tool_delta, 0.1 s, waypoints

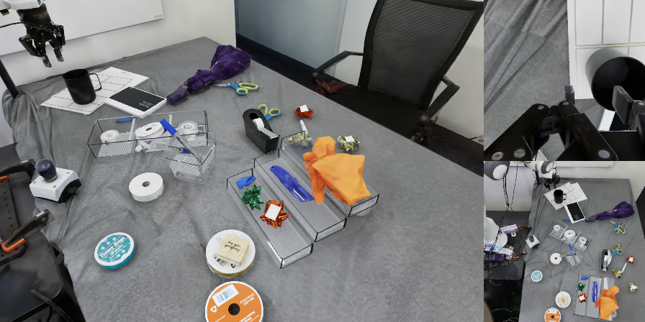R -608 396 955, -1 100 -1, 39 1 92, 45. Camera 572, -2 66 75, 100 3 0

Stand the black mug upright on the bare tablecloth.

R503509508499499499501
